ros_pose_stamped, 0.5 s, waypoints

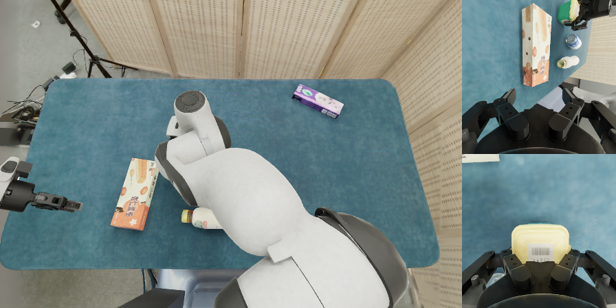R 569 110 29, 1 0 -100, 99 -11 1, 63. L 337 434 130, -6 -76 -64, -1 -64 77, 85. Camera 263 -1 839, 36 2 -93, 8 -100 1
right_pose: {position: {x: 0.5690, y: 0.1098, z: 0.0286}, orientation: {x: 0.745, y: 0.667, z: 0.001, w: 0.003}}
right_gripper: {position: 0.0634}
left_pose: {position: {x: 0.3372, y: 0.4340, z: 0.1296}, orientation: {x: 0.906, y: -0.015, z: -0.026, w: 0.422}}
left_gripper: {position: 0.0849}

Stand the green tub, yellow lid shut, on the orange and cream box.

right_pose: {position: {x: 0.5470, y: 0.1519, z: 0.1001}, orientation: {x: 0.863, y: 0.505, z: -0.002, w: 0.003}}
right_gripper: {position: 0.0237}
left_pose: {position: {x: 0.3371, y: 0.4340, z: 0.1295}, orientation: {x: 0.906, y: -0.015, z: -0.027, w: 0.422}}
left_gripper: {position: 0.0850}
